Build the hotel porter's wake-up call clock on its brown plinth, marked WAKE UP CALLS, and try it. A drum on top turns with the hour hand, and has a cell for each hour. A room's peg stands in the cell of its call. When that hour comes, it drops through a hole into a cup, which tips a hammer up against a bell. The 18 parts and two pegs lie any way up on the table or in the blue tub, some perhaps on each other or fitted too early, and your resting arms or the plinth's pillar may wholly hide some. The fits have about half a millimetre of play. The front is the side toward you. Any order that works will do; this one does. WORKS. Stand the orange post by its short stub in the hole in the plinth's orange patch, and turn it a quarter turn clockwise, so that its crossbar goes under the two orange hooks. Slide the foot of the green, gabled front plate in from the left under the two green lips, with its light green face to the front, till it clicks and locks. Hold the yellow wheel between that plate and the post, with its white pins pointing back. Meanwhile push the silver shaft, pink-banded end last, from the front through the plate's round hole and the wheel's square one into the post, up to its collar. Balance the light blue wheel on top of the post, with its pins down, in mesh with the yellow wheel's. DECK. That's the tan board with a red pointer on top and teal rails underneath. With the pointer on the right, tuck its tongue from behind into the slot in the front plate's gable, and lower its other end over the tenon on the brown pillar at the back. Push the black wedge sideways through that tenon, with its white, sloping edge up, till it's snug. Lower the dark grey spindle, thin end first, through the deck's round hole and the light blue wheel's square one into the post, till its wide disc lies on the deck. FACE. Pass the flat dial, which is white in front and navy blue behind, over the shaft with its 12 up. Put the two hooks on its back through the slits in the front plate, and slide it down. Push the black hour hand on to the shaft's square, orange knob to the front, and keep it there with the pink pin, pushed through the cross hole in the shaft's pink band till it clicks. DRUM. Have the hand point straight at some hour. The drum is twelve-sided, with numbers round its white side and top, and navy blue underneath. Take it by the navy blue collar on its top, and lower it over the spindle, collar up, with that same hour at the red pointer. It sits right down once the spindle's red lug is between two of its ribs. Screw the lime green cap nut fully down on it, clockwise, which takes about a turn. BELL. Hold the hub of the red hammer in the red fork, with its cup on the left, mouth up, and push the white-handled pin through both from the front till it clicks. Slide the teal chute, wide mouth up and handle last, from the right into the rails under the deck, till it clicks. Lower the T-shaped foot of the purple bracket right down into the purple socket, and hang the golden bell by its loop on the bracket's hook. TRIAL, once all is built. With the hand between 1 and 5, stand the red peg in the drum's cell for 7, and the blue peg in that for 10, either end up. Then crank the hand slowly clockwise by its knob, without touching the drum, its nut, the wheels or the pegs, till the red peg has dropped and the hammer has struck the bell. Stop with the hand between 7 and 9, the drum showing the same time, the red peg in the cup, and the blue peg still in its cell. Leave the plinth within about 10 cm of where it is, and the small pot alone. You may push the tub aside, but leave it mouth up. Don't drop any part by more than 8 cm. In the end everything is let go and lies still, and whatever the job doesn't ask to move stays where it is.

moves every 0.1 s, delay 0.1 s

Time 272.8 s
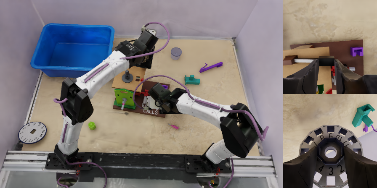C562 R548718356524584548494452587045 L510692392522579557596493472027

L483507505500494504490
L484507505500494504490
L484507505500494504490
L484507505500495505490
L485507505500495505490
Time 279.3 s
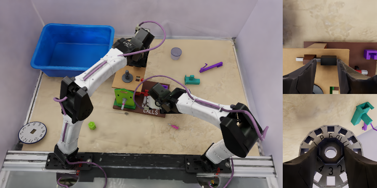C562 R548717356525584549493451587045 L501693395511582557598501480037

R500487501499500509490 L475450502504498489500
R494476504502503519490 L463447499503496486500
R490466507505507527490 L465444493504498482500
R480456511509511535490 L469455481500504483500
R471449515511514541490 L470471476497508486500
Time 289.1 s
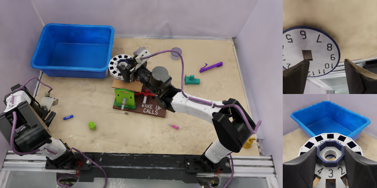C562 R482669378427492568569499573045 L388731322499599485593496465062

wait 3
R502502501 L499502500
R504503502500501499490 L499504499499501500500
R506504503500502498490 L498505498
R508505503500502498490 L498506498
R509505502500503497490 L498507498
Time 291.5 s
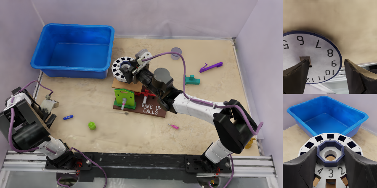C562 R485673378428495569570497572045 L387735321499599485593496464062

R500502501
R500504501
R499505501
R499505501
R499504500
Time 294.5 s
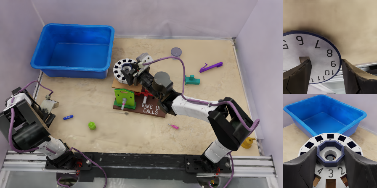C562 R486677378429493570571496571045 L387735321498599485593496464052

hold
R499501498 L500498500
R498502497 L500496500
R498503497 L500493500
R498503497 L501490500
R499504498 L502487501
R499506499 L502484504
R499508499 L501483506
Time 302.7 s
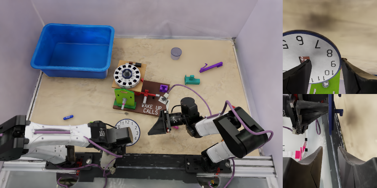C562 R510718319402520491515589544025 L475723317512595528401510510052

R479502506502503500500
R477499509504504501500
R478498512505505501500
R479498512504505501500
R483498513504505501500
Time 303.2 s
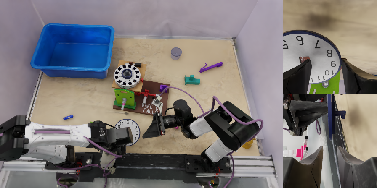C562 R504720316403522488515590542024 L474723317512595528401510510052

R485498512504505502500
R487498512504505502500
R488497511504505502500
R490496511504504502500
R492495511504504502500
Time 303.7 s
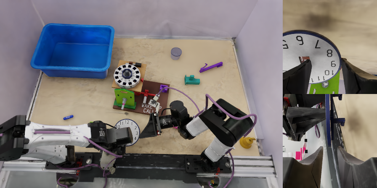C562 R500721316403522489516589542024 L474723317512595528401510510052

R494496511504504502500
R495497510503503501500
R495497509503503501500
R495497509503503501500
R496498508503503501500
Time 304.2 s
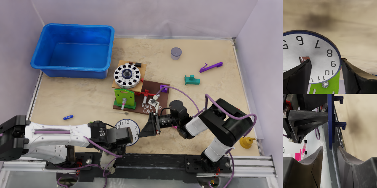C562 R499720318403522491516589543024 L474723317512595528401510510052

R498499505
R499499503
hold
hold
hold
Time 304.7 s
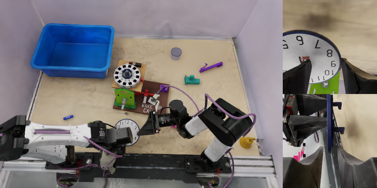C562 R499720319403521493516588544024 L474723317512595528401510510052

hold
R499500499
R498500499
R498500499
R498500500
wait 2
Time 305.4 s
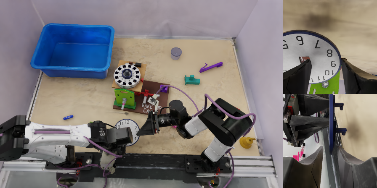C562 R498720319402521493516588545024 L474723317512595528401510510052

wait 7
R500501499499500500476
R500501499499500500476
R500500500499500500484
hold
hold
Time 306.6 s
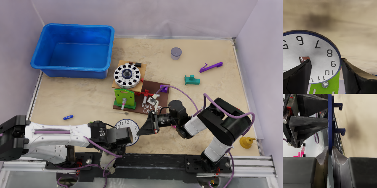C562 R498720319402521493516588545005 L474723317512595528401510510052

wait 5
L500500500500500499514
L500500500500500499509
L500500500500500499508
hold
hold
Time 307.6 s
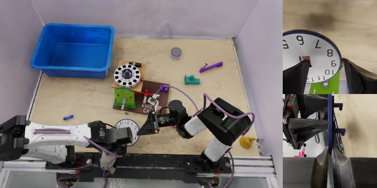C562 R498720319402521493516588544005 L474723317512595528401510510061

hold
hold
hold
L498501499
L498500498
L497498497
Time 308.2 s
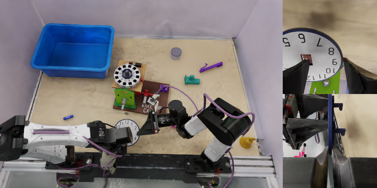C562 R498720319403521493516589544005 L475723317514595528401511510061

L496495496
L496492495
L495486492
L495482491
L496480492
L497482494
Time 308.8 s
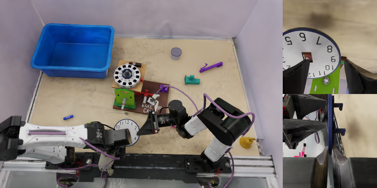C562 R498720319403521493516589544005 L474720315514595527401511511061

L496489496
L496493498500498502500
L498494499
L500494500
L501494500
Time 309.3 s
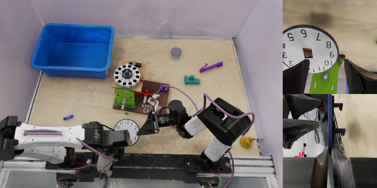C562 R498720319403521493516589544005 L473718314513595527401510510061

L502494500
L501495500
L500497501
hold
hold
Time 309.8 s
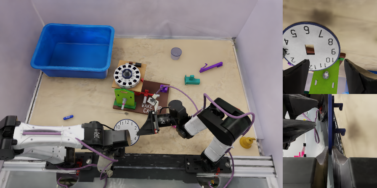C562 R498720319403521493516588544005 L473716314513595527401511509061

hold
hold
hold
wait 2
L496495502500496499495
L490490505501492499495
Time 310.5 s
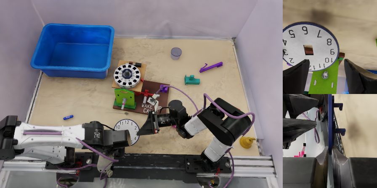C562 R498720319402521493516588544005 L473716314512595528401510509061

L481480512502485497500
L473471518504479495500
R500501500501500500496 L464468526507473495500
R500501501502500500496 L458468532509469497500
R500500502510500501496 L456477533510469502500
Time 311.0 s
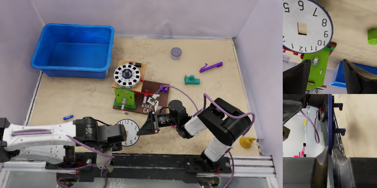C562 R498720319402521493516588544005 L468709317513594532401515495057

R500500504518501502496 L456482532510471506500
R500499507532501503496 L461487527509475507500
R499500508544501504496 L464489524509478508500
R495499512553500503496 L470492520507482507500
R491498516558500502496 L475493517506485507500
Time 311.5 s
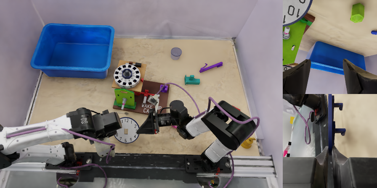C562 R497718321402519497512572568005 L455702328495589545409514462057

R487496527556502500496 L481494512505489505500
R484497534553504498496 L487495509504492504500
R484497540545507497496 L491497506503495502500
R486496541540509496496 L493498504502496501500
R492501536529509496496 L494498503501497501500
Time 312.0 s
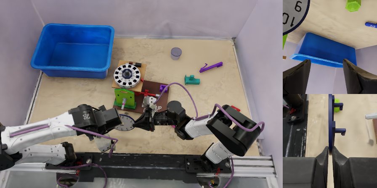C562 R492714329402517507510518598005 L451700331487587547412512453057

R496505532519509495496 L495499503
R499509524510507496496 L495499503
R501511520504505497496 L496499502
R502510514501504498496 L497499501
R502508511500504498496
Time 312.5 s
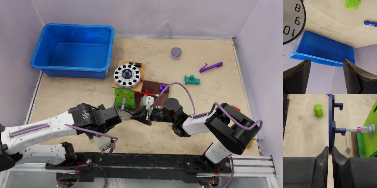C562 R491714337403518515515497599005 L450700332485587548413512452057

R500503508501503499496
R499502506
R499502506
R499503505
R500503505
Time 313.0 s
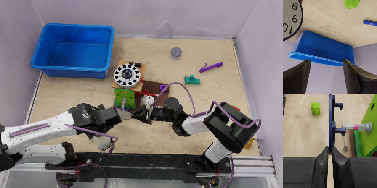C562 R491714338403518516515496599005 L450700332485587548413511451057

R500504504
R500503503
hold
hold
R500498500
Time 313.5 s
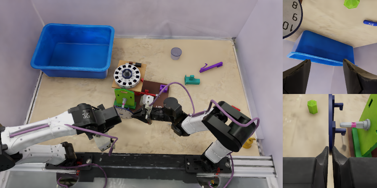C562 R491716339404520518518496598005 L450700332485587548413511451057

R500498500
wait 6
R500498501
R501498502500498501496
R501497505
R501496507
R501497507
R501500507
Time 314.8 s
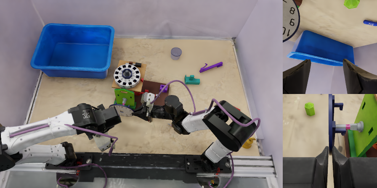C562 R492714341403518519518496598005 L450700332485587548413512451057

R502503507498498499496
R502506508498498498496
R502506511498499498496
R503505513498500497496
R503505516499502497496
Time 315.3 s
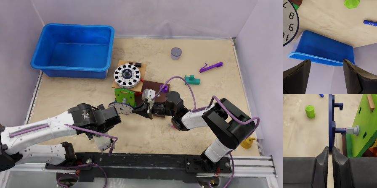C562 R492713343402516515514496599005 L450700332485586548413512451057

R504505518500503497496
R504505519500505498496
R505505520501506498496
R505505522501507498496
R505504523502508497496
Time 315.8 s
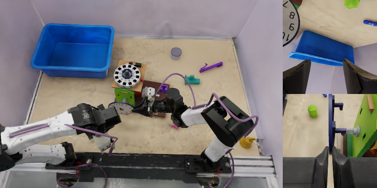C562 R492713344402516509509499600005 L450700332485586548413512451057

R505504523502509497496
R505504522502509497496
R506505522502510497496
R506504522503510497496
R505504522503510498496
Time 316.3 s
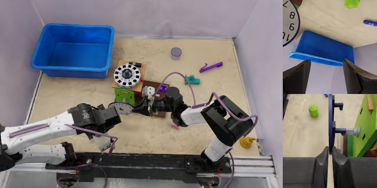C562 R492713344402516507507500600005 L450700332485586548413512451057

R505504521503510498496
R505504521502510498496
R505504520502510498496
R505502520503510498496
R499501498
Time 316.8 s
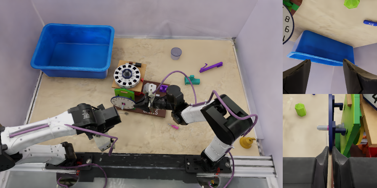C562 R494713351403518517516496599005 L450700332485586548413512451057

R498501496
R498501496
R499501496
R498500491498497501496
R498499489497495501496
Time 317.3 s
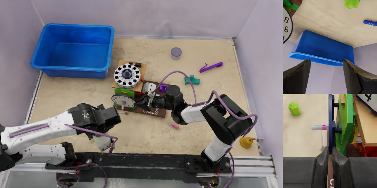C562 R494714353404519521521495598005 L450700332485586548413512451057

R498499489497495501496
R499500490497495501496
R499500491498495501496
R499500491498496501496
R499500491498496501496
R499500493498497501496
R500500496
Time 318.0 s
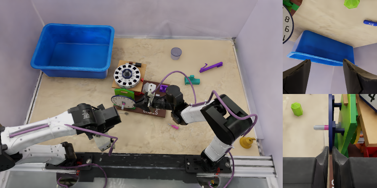C562 R494714352404519519519496598005 L450700332485586548413512451057

hold
hold
hold
hold
hold
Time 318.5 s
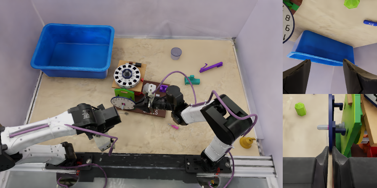C562 R494714351403518517517497599005 L450700332485586548413512451057

hold
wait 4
R500502500
R500503501
R500503501
R501503503
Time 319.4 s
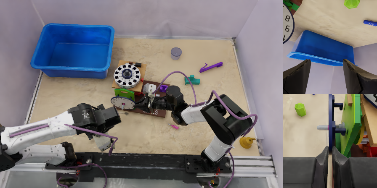C562 R494714351403518517517497599005 L450700332485586548413512451057

R501504504
R501504505
R500504504
R500504505
R500504506
R500504507
R500504508
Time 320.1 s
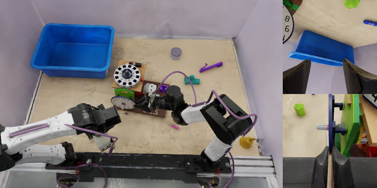C562 R494714351403518517517497598005 L450700332485586548413512451057

R499503508
R499502508
R498501508
R498501507
R498500507
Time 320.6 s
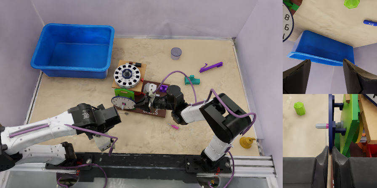C562 R494715351403518517516497599005 L450700332485586548413512451057

R498500507
R498500507
R499500507
R500500506
R501500505
R501500505
R501500505
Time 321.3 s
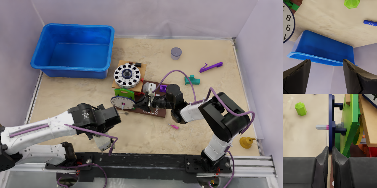C562 R493715352403518515514498599005 L450700332485586548413512451057

R501500505
R501500505
R501500504
R501500504
R501500504
R501500504
R501500504
R501500504
R501500504
R501500504
R501500504
R501500504
R501500503
R501500503
R501500503
R501500503
R501499502
R501499502
R502499501
R502498501
R502499501
R502499501
R503499501
R503498501
R503498501
R503499502
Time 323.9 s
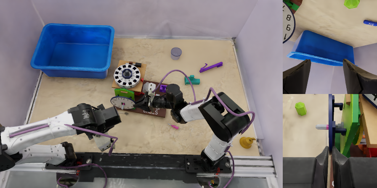C562 R493715352403518514514498599005 L450700332485586548413512451057

R503499503
R503499503
R502499504
R502499504
R502499504
R502499504
R502499504
R502499503
R502499503
R502499503
R502499503
R502499503
R502499503
R502499503
R502499503
R502499503
R502499502
R502498501
R503498500
R503498498
R503498499
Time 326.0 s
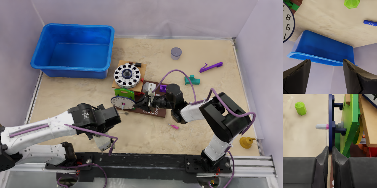C562 R494715352403518515514498599005 L450700332485586548413512451057

R503498499
R502498499
R502498499
R503498500
R502498501
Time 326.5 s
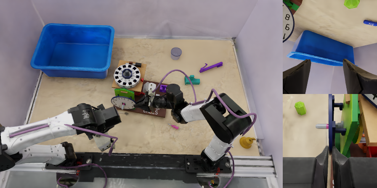C562 R494714352403519515515498599005 L450700332485586548413512451057

R502498500
R501499501
R502499501
R502499502
R502499502
R501499501
R501499502
R502499501
R502499502
R502499502
R501499501
R501499501
R502499502
R502499502
R502499501
R501499501
R501499501
R502499503
R502498504
R502498506
R502498508
R502499509
R502499511
R502499511
R501499511
R501499511
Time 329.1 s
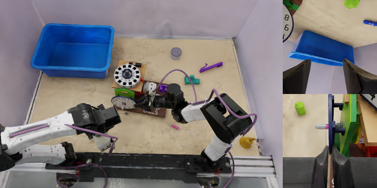C562 R494714352403519515515498599005 L450700332485586548413512451057

R501499511
R501499511
R501499511
R501499511
R501499511
R501499511
R501499511
R501499511
R501499511
R501499511
R500499511
R500499511501500502496
R499499511
R499498511
R498498511
R498499510
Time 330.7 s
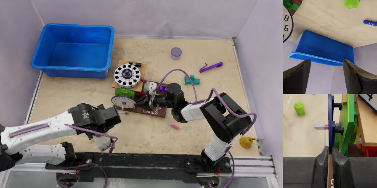C562 R495714354403518516516497599005 L450700332485586548413512451057

R496501501
R496501501
R496501501
R496501501
R496501501
R496500501
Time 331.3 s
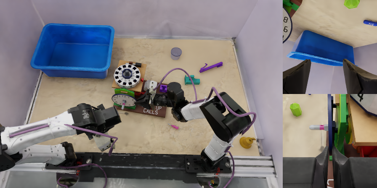C562 R495714355403518517517497599005 L450700332485586548413512451057

R496500501
R497500500
R497500500
R497500500
R497500500
R497499500
R497499500
R497500500
R497500500
R497500501500501500496
R497500502501502500496
R497500503
R498501505501503500496
R498501506501504500496
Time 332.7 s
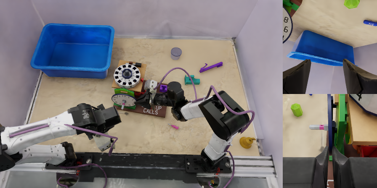C562 R495714355403517516516498599005 L450700332485586548413512451057

R498500507501505500496
R498500507501505500496
R498500507501505500496
R498500506500504500496
R498499504
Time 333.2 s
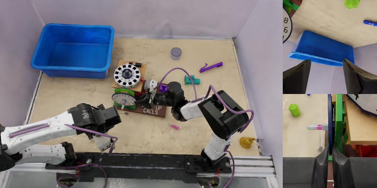C562 R495714356403517517517497598005 L450700332485586548413512451057

R498499504
R498499504
R498499504
R498500504
R498499504
R498500503
R498499504
R498499504
R498499504
R499501504500503499496
R499503504500504499496
R499505504500504499496
R499507504500504499496
R500509504500504499496
R500511503500504499496
R500510503500504498496
R500509504500504498496
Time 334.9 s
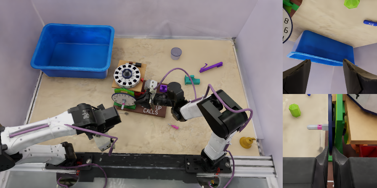C562 R494715356403516517517498599005 L450700332485586548413512451057

R501509504500504498496
R501509503500504498496
R501509503500504498496
R501509504500504497496
R501509503500504497496
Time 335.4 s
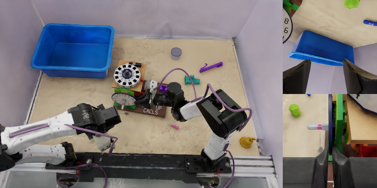C562 R494715356403515517517497599005 L450700332485586548413512451057

R501509503500504497496
R501509504500504497496
R501509504500504497496
R501509503500504497496
R501509503500504497496
R501509503500504497496
R502509504499504497496
R504509505498504497496
R504511504497504496496
R504514503497503496496
R504516503496503495496
R504518502496503495496
R504518502496503495496
R504518502496503495496
R504518502496503495496
R504518502496503495496
R504517502496503495496
R504517502496503495496
R504517502496503495496
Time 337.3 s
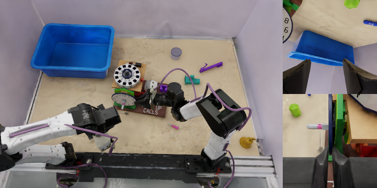C562 R494715356403515517516497599005 L450700332485587548413512451057

R504517502496503495496
R504517502496503495496
R504516502496503495496
R504516502496503495496
R504516502496503495496
R504516502496503495496
R504516502496503495496
R504516502496503495496
R504516502496503495496
R504516502496503495496
R504516502496503495496
R504515502496503495496
R504516501496504494496
R504516501496505493496
R504516501496506492496
R504516501495506492496
R504517501495506492496
R504518501495506492496
R504517501496506492496
R504517501495506492496
R504517501495506492496
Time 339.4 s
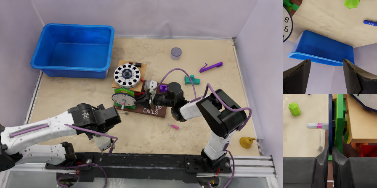C562 R494715356403516517517497599005 L450700332485587548413512451057

R504517501496506493496
R504517501496506493496
R504517501496506493496
R504517501496506493496
R504517501496506493496
R504517501496506493496
R504517501496506493496
R504517501496506493496
R504517501496506493496
R504517501496506493496
R503509498497503496514
R501501494499501499512
R503501494499501499511
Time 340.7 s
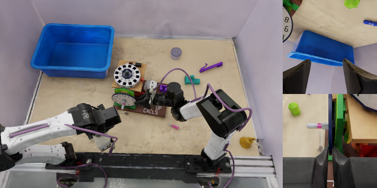C562 R494715356403517517517497599005 L450700332485587548413512451057

R503501488
R507501487499497499500
R512501486499497499500
R518501485499497499500
R523500484498497499500
R523500483498497499500
